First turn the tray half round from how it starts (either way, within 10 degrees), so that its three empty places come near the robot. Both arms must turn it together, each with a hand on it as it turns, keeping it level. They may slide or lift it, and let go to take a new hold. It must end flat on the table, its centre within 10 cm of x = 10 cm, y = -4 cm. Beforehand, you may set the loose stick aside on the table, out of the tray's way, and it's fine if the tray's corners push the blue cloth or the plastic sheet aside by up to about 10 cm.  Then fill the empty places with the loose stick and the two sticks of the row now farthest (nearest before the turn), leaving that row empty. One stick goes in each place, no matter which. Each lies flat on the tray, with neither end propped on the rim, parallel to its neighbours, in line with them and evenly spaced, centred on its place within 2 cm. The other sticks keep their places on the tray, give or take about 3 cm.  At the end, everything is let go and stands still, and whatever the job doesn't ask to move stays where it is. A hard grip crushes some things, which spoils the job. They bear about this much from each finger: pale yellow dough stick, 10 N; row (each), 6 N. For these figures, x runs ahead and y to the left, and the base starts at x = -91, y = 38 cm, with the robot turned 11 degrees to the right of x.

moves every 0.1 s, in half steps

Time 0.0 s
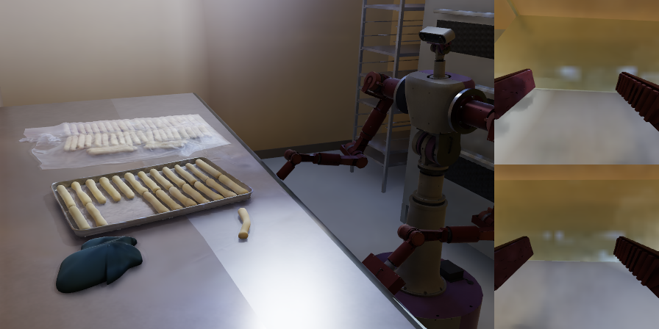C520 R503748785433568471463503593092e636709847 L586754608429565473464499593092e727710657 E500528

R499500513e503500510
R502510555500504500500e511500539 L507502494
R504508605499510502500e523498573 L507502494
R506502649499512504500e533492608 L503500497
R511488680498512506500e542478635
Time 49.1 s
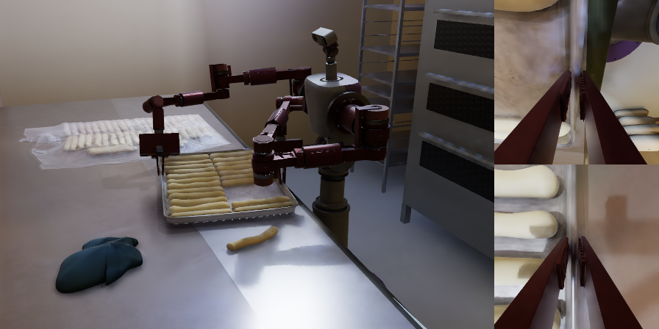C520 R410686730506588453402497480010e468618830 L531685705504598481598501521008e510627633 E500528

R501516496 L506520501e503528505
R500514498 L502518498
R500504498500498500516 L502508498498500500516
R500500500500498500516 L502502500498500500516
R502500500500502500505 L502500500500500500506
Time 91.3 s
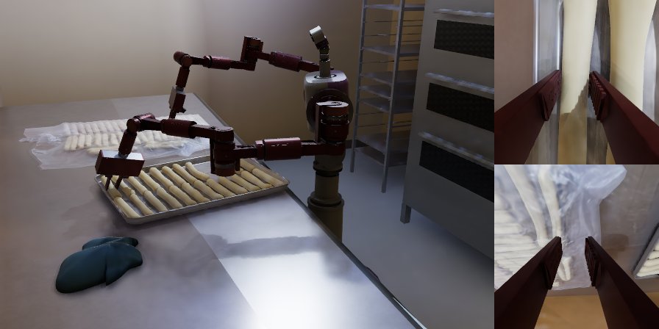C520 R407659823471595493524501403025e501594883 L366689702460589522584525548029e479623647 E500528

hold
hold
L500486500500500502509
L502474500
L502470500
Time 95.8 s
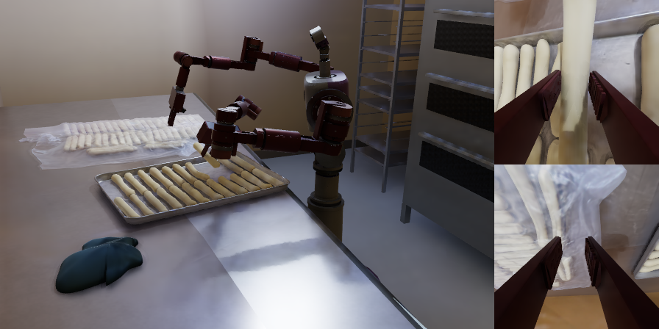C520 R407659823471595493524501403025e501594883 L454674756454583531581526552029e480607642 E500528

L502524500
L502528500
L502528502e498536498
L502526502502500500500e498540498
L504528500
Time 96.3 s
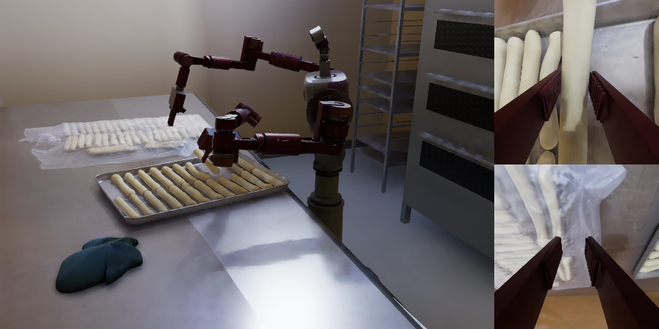C520 R407659823471595493524501403025e501594883 L454681756454583531582526552029e480614642 E500528

L502528500
L502528502
L502516502
L507506489e503526492
L511506481e507530481
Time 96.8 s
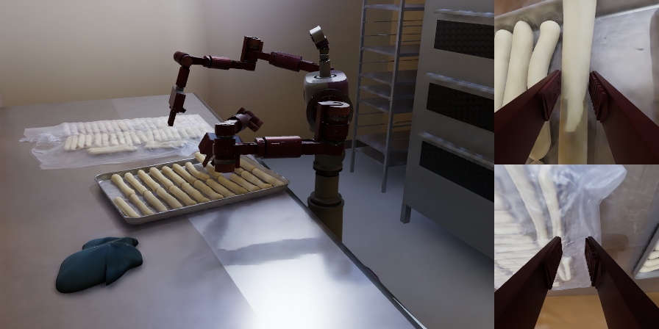C520 R407659823471595493524501403025e501594883 L456686755454583532582526552029e480618642 E500528

L507506487
L502514496489500493500
L502522498479500488500
L500516500481500489500
L502506502490500495514e496506524
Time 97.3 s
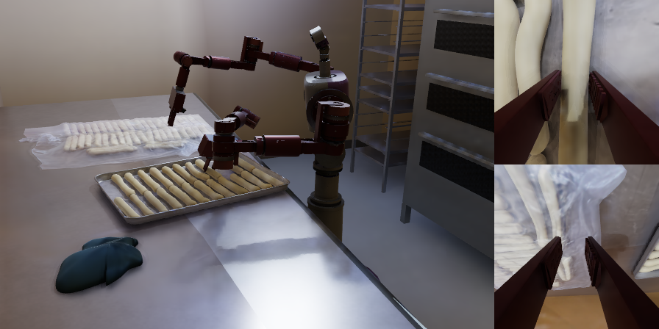C520 R407659823471595493524501403025e501594883 L456689753459589521583526549034e479617646 E500528

L502500502498500500509e499516508
L506488500
L506476498
L506472498
L506472498
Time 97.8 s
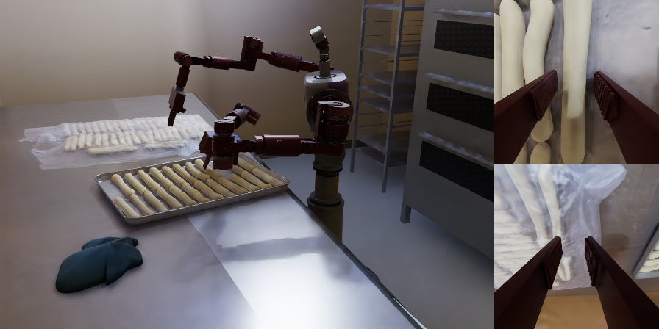C520 R407659823471595493524501403025e501594883 L457686753460589521583526549038e479617647 E500528

L506472496
L506472496e500502498
L506472498e500506500
L502482500
L500496500
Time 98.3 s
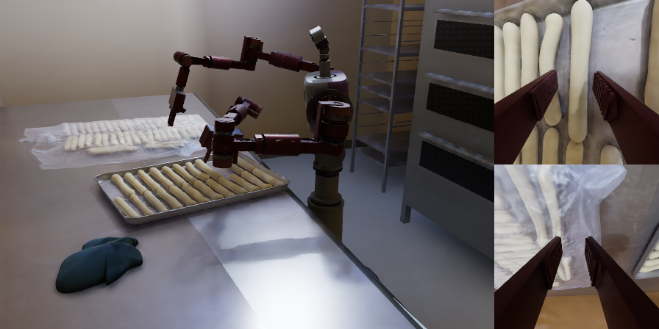C520 R407659823471595493524501403025e501594883 L458679752459589521583526549038e479616646 E500528

hold
hold
L494500496e500498498
L477502484496500498500e501496490
L455506463492498497500e504494480
L436506443492498495500e507494465
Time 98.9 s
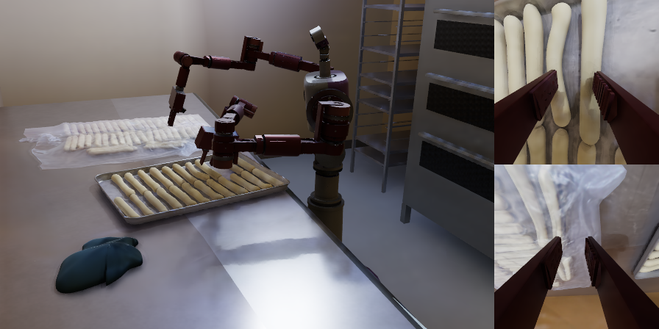C520 R407659823471595493524501403025e501594883 L452681747462591518584526548038e480615643 E500528

L418508426489498493500e511492455
L407508409489496493500e514490451
L402506393491496491500e518490443
L401502379493496490500e521490438
L400500367497496490500e525490434
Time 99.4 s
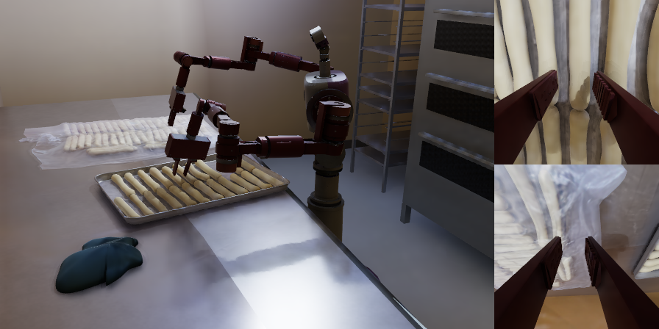C520 R407659823471595493524501403025e501594883 L429683723468594510585524546038e483613630 E500528

L403496357499498490500e529490434
L411492350501496492500e531492435
L418490350506496494500e533492437
L429488353508498495500e534494441
L439484358508496499500e534496445
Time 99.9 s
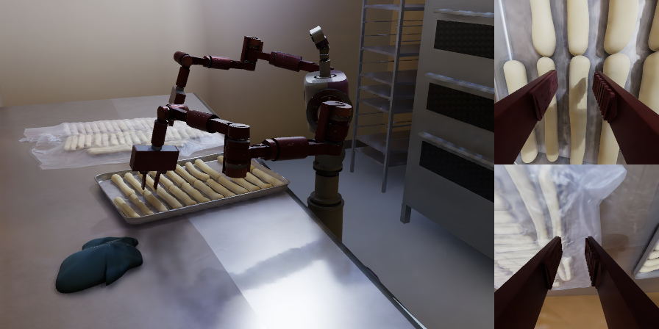C520 R407659823471595493524501403025e501594883 L404681681475596513587516548038e492611613 E500528

L452486371508496501500e533496453
L461486385508498501500e529496460
L473488404506498502500e524498468
L480490427504498502500e518498477
L489494459e511498487
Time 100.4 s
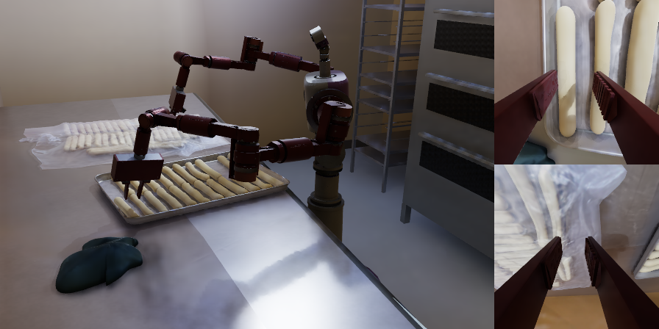C520 R407659823471595493524501403025e501594883 L396678655474595518586514550038e498611604 E500528

L497496484e506500494
hold
hold
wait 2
L494510500
L488520499
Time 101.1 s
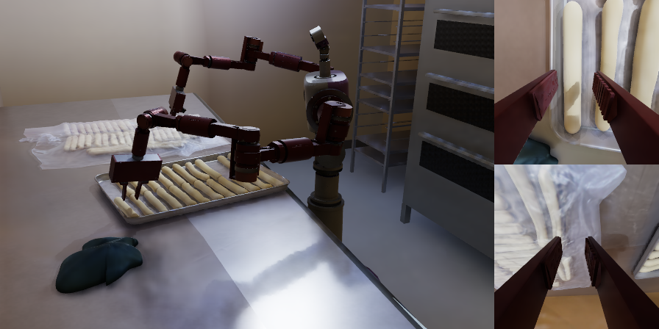C520 R407659823471595493524501403025e501594883 L395678653473595518585514550038e499611603 E500528

L488524497
L490524499500502502500
L494516500
L498518500
L498522498
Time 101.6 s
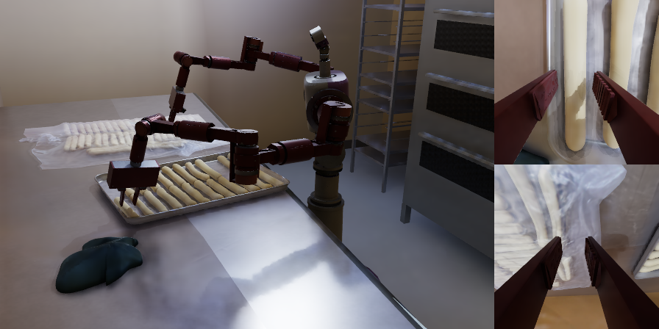C520 R407659823471595493524501403025e501594883 L393684653473594519586515550038e498613604 E500528

L500520498
L506510506
L515504509
L504510502
L489518493
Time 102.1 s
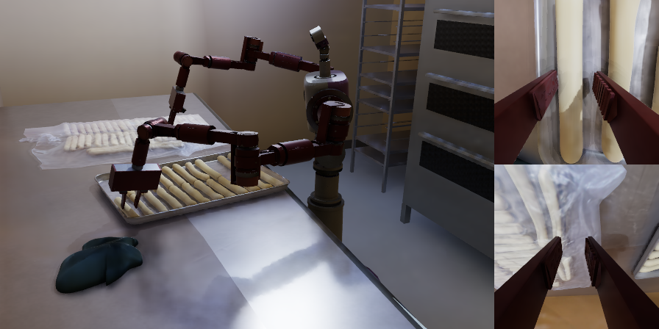C520 R407659823471595493524501403025e501594883 L393687654472594518586516549038e498614604 E500528

L494514496
L500506500500500498495
L500500500500500500495
L500498500500500500495
L500498500500500500495
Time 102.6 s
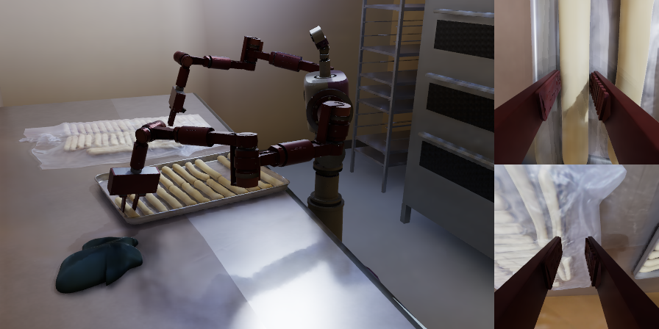C520 R407659823471595493524501403025e501594883 L393689653473594518586515549031e498615604 E500528

L500500500500500500495
L500498498500500500495
hold
hold
L500488502500500500509
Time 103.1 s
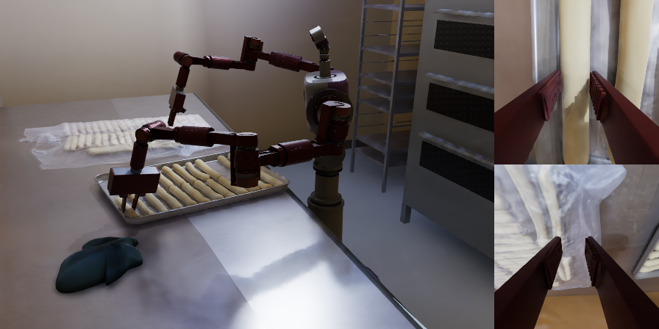C520 R407659823471595493524501403025e501594883 L393689653473595518586515549029e498615604 E500528

L502474502
L502470502
L500470502
L500470502
L500482500
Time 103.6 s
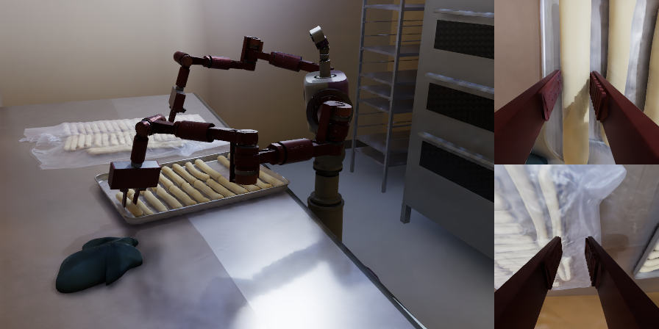C520 R407659823471595493524501403025e501594883 L394684653474595518586515549029e498613604 E500528

L500480500
L502474502
L502470502
L502470500
L500468502
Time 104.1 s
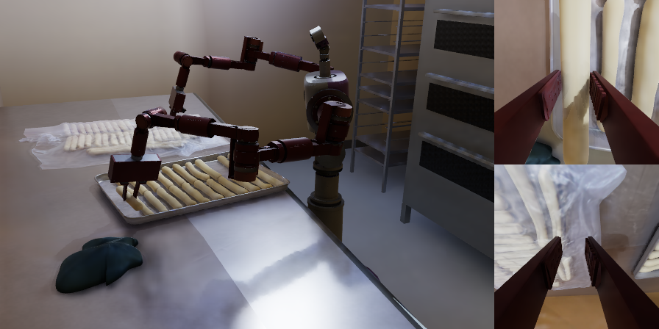C520 R407659823471595493524501403025e501594883 L395677653474595518586515549029e498611604 E500528

L500480502
L500494500
hold
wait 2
L500498506e500500502
L504498526e494498506
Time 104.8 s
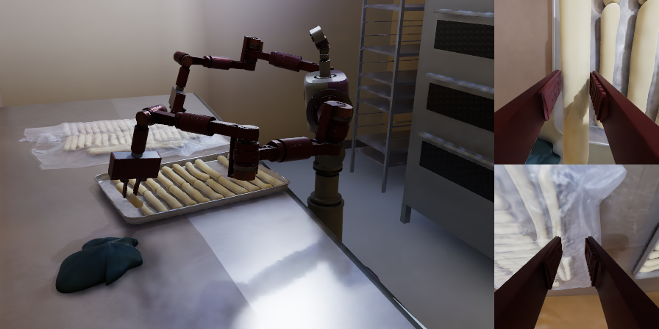C520 R407659823471595493524501403025e501594883 L395675655474595518586514550029e498610605 E500528

L508496552e489496515
L514496575e484496523
L521496597498500500500e480494530
L529496616e475492538
L538494630498500502500e473492542
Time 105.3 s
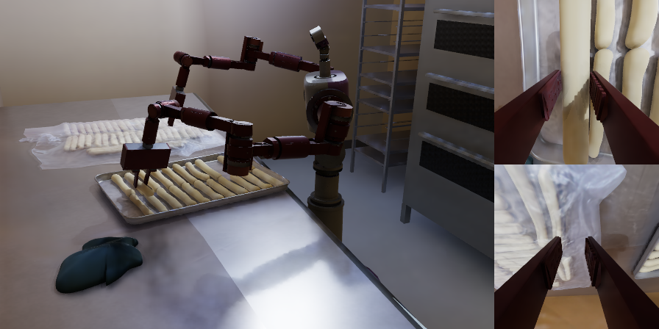C520 R407659823471595493524501403025e501594883 L400675676474595517585514550029e493609611 E500528

L548494637e473492546
L561496644498500502500e472492552
L573496647500500504500e472492556
L581494646e474492556
L589496640502502506500e476492558
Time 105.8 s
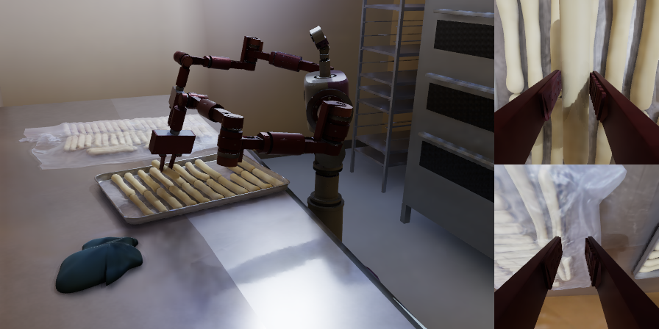C520 R407659823471595493524501403025e501594883 L417674714472595516584516552029e486607625 E500528

L598498633505502508500e480492556
L606498624506502506500e480492558
L607496612506504504500e484492557
L604498598506504504500e486494555
L601498585508502503500e490496549
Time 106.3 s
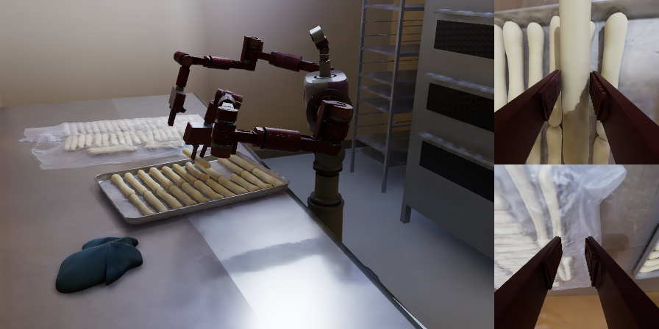C520 R407659823471595493524501403025e501594883 L445674747467592522583517552030e481605640 E500528

L596498571508504501500e491496543
L582500556508504501500e493496539
L569500543506502502500e496496532
L550498530e496496524
L529498518502502500500e499498514
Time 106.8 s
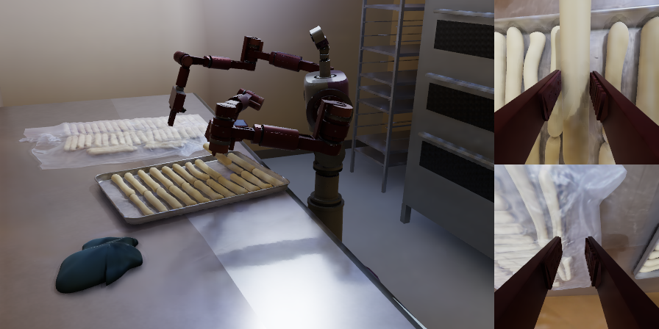C520 R407659823471595493524501403025e501594883 L465674761467590528584515552030e479604649 E500528

L508498505e500500502
hold
hold
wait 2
L500512500
L500524500
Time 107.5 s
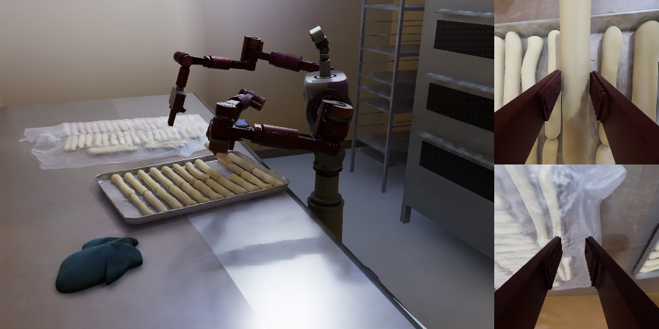C520 R407659823471595493524501403025e501594883 L466674762466590529585515551030e479605650 E500528

L500524500
L502526500
L500528500
L500528500500498500500e498534502
L502528500e498538502
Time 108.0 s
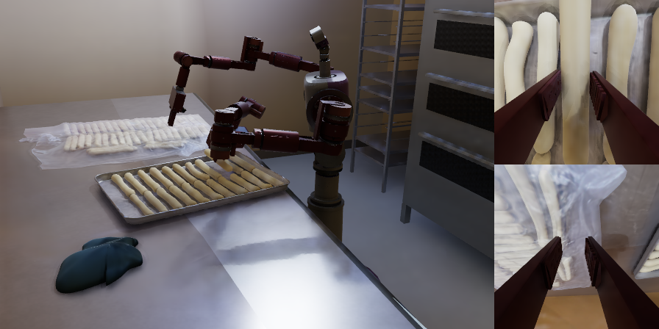C520 R407659823471595493524501403025e501594883 L466682762466590528584515552030e478610651 E500528

L504530500
L504518494
L505510490
L504518494487500493500
L502524496477500488500e496496550
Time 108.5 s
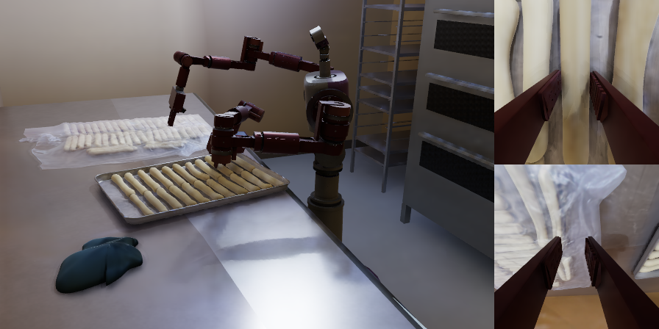C520 R407659823471595493524501403025e501594883 L467688760470593522584515552030e478613652 E500528

L502518500481498489500e497502542
L502506502494500494514
L500500502500500500509
L500488500
L504476498
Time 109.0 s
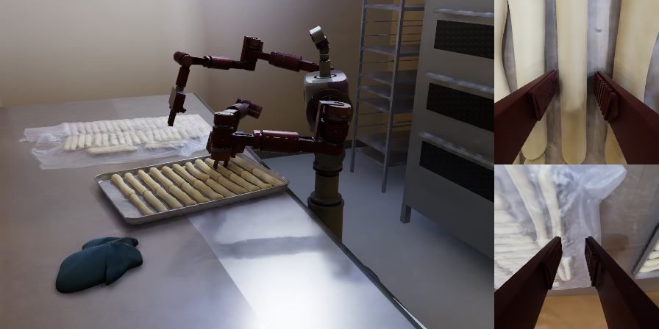C520 R407659823471595493524501403025e501594883 L468688760473595517585515551039e478613657 E500528

L504470498
L504470498
L504472496
L504472498
L502472498
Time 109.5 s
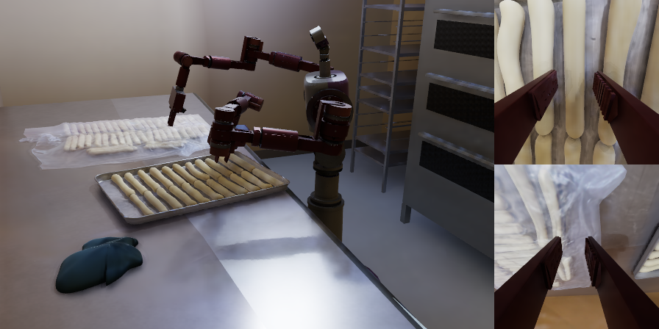C520 R407659823471595493524501403025e501594883 L469681760473595517584515551039e478609656 E500528

L502480498e500502500
L500492498e500508500
hold
hold
hold
L485490489e501492492
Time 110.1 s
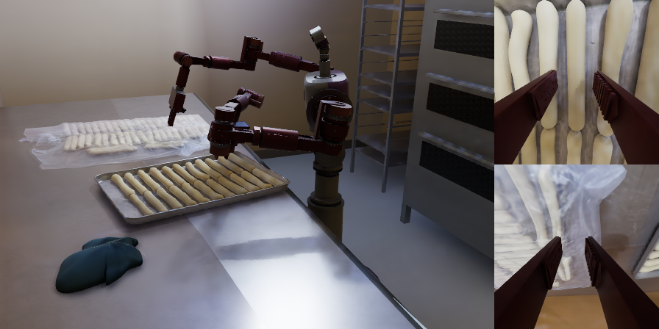C520 R407659823471595493524501403025e501594883 L469678759472594518585515551039e478608655 E500528

L447466462496500500500e505470465
L408432429e514446441
L391404408498498500500e522434420
L397394406e528436422
L418400418504498500500e529446430
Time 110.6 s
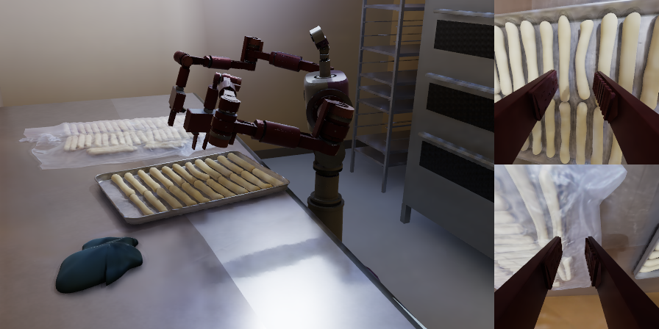C520 R407659823471595493524501403025e501594883 L446658739473595516585516550039e482596640 E500528

L452432448506500500500e522466452
L482472479e510488479
L498492496
hold
hold
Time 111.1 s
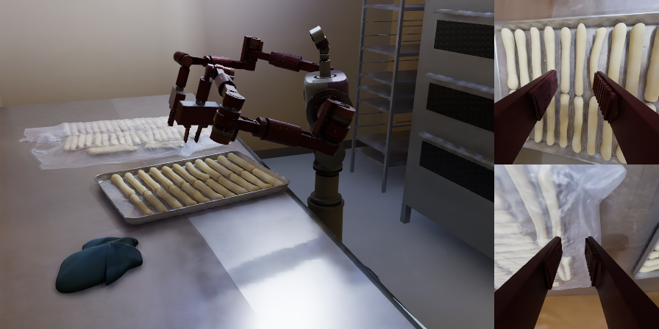C520 R407659823471595493524501403025e501594883 L441651734473595518585515551039e485592634 E500528

hold
hold
hold
hold
hold
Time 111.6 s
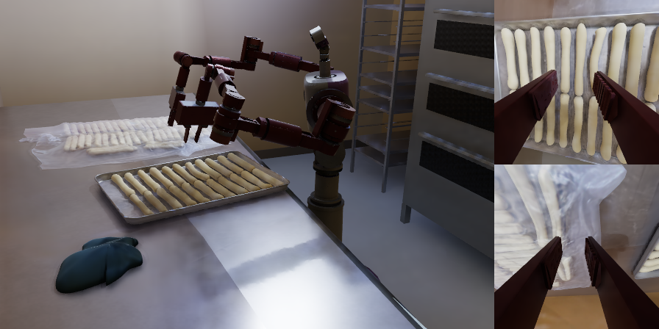C520 R407659823471595493524501403025e501594883 L441651734473595518585515551039e485592634 E500528

hold
hold
hold
hold
hold
